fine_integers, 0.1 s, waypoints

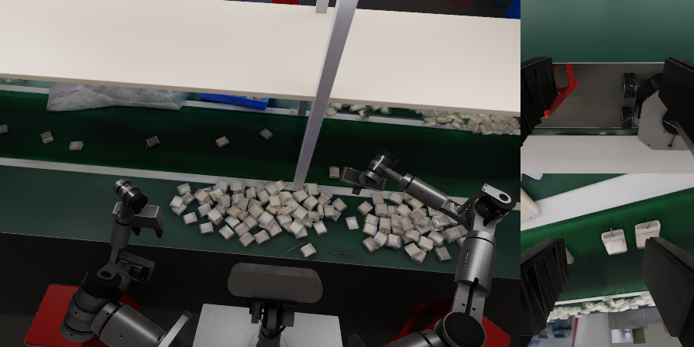R 605 -312 141, 51 -11 -86, 25 97 3, 51. L 338 447 101, -4 1 -100, -1 -100 -1, 72. Camera -88 20 1179, 55 3 -83, 9 -100 2
60529,-31249,14087,3406,25774,-531,5112,33795,44663,10141,-31281,185,633,7177

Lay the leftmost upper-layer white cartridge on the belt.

53955,-34436,11214,5041,26020,-925,5095,33801,44652,10139,-31283,189,642,7177
